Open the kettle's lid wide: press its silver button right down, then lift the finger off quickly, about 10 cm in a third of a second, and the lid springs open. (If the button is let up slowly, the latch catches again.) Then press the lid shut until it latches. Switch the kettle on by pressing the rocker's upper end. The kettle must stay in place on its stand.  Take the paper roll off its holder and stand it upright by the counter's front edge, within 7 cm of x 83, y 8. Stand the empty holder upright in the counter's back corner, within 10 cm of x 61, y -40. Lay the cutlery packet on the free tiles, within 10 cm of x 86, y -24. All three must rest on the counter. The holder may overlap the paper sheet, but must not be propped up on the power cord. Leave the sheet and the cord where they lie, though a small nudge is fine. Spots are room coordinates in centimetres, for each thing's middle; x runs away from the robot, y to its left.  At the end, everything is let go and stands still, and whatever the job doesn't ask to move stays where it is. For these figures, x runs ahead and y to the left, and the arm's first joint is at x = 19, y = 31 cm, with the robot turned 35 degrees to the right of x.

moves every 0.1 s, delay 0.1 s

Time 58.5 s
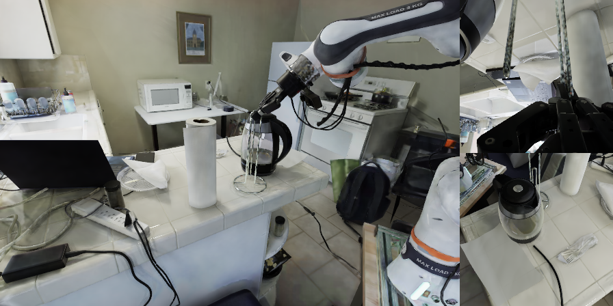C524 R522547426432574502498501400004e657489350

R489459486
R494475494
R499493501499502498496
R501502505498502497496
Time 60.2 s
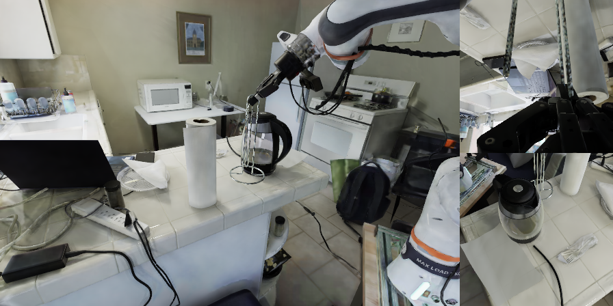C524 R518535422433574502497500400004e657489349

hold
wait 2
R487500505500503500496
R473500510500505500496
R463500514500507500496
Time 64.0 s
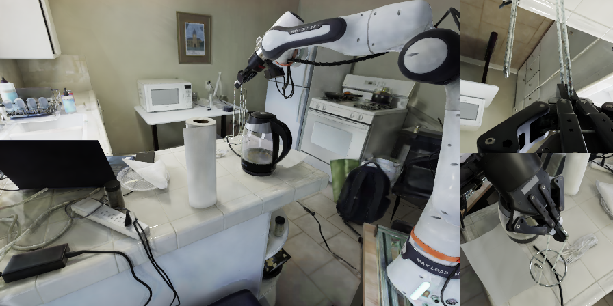C524 R514536511447575540440501420004e620498391

R520501541499502501496
R520501542500502502496
R520502543500502502496
R519502541500501502496
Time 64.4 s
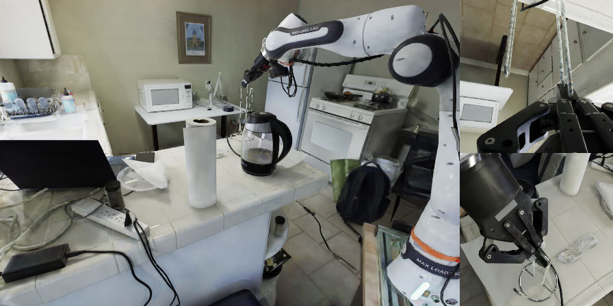C524 R521536521449575543436501423004e619500395

R515512534500500501496
R509519526
R504523519500499502496
R500523513
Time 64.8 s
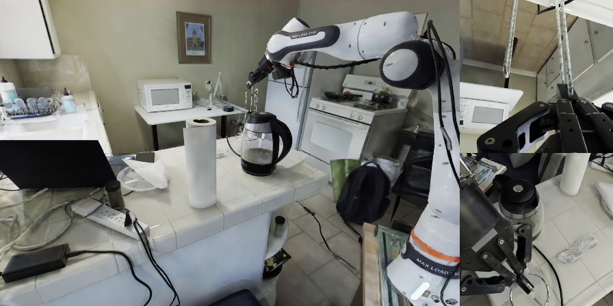C524 R527541530452576544433500426004e619503399

R498519509501498503496
R498516507502498502496
R499514504502497502496
R500513503502497502496
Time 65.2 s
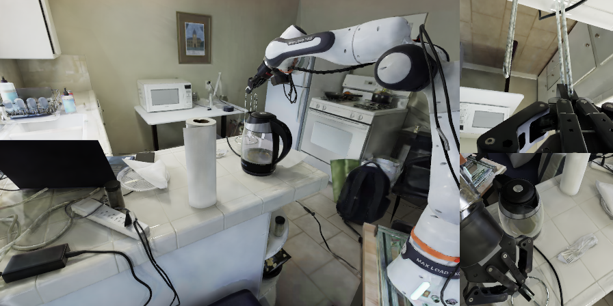C524 R527546532452576544433500426004e618504401

R500509502502498503496
R501509501502498503496
R500509501502498503496
R500511500501498502496
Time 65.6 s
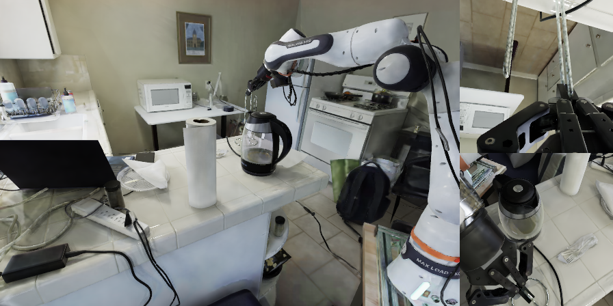C524 R527548533452576544433500426004e617505401

R500510500501498502496
R500507500501497502496
R499505500502497503496
R499503500502498503496
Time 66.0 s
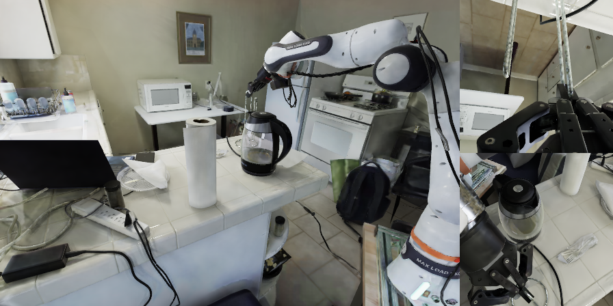C524 R527550533452576543433500426004e617505401

R500503500502498503496
R500503500501498502540
R501503500501498502540
R502503499500499501540
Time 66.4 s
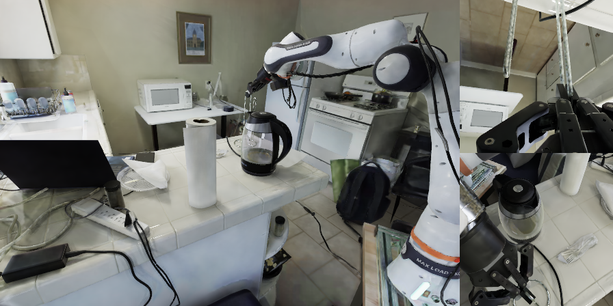C524 R526550533450574544434500425010e617505401

R502505498500499500540
R502505497499499499532
R501503497499500499523
R501501497499500500514
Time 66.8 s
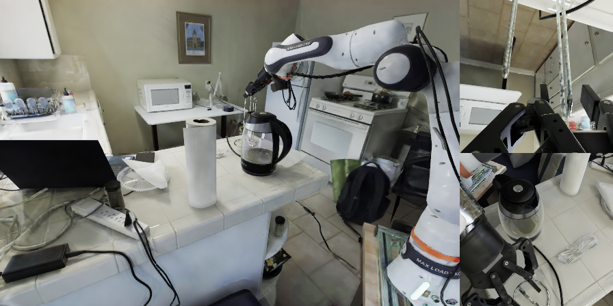C524 R527551533449574544435500424045e618505402

R501499498499500500505
R501499498
R501499499
hold
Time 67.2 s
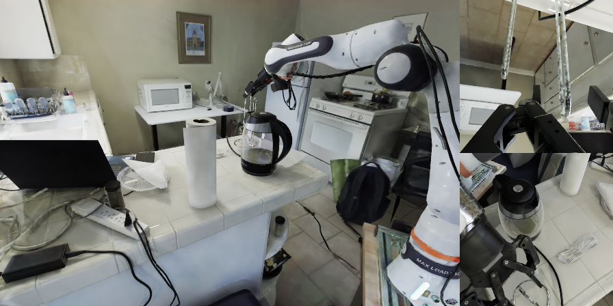C524 R527551533449574544435500424055e618504402

hold
hold
hold
hold
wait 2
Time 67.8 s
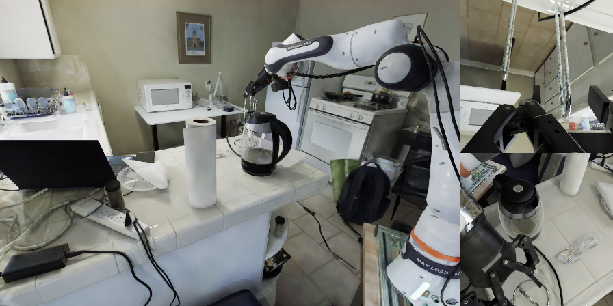C524 R527551533449574543435499424055e618504401

hold
hold
R509487493500500500511
R518474485500500500511
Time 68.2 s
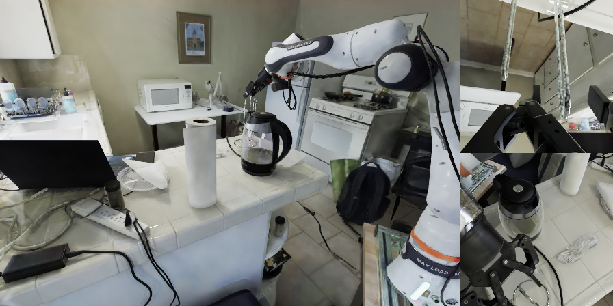C524 R527551533449574543435499424056e619504401

R526462478500500500531
R532457472500500500522
R534457470500500499522
R535460469500500499513
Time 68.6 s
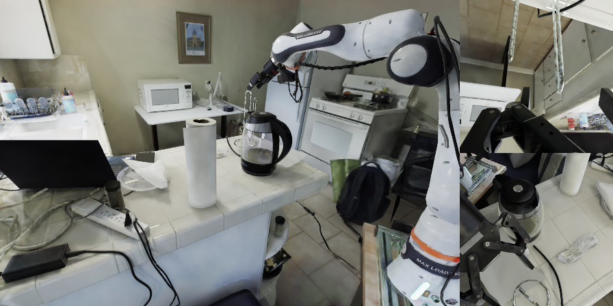C524 R533540528448574543435499424079e623499396

R526475478
R518490487
R510502495
R505508500
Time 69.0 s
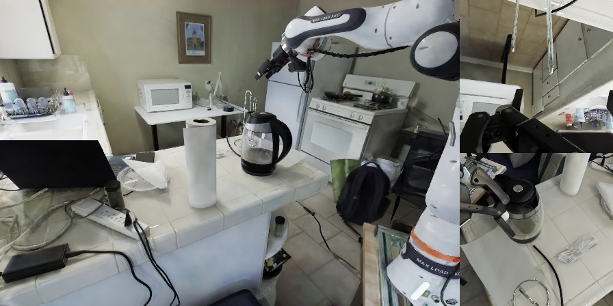C524 R539529521448574543435498424088e628494388

R503507503
R503504504
R502501504
R501500504
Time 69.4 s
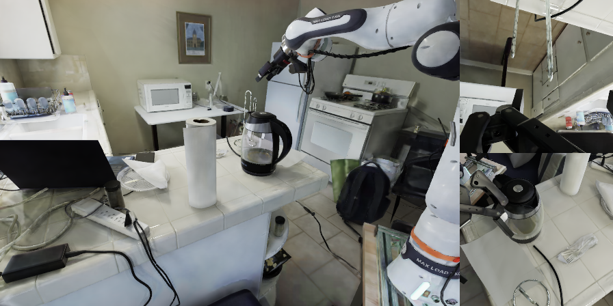C524 R540531520448575542435498424088e629494388

R500500503
R499499502
R498500502
R498500501
